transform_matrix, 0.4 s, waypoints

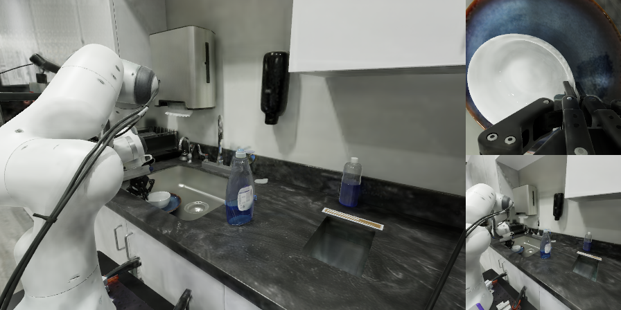R 483 448 57, 16 -14 -98, -71 67 -21, 6. Camera -118 -450 558, 80 53 -27, 56 -83 1
matrix: -0.682 -0.714 0.157 0.483 -0.731 0.667 -0.144 0.448 -0.002 -0.213 -0.977 0.057; gripper: 0.006

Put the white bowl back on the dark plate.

matrix: -0.684 -0.714 0.150 0.483 -0.729 0.669 -0.142 0.448 0.002 -0.207 -0.978 0.052; gripper: 0.004
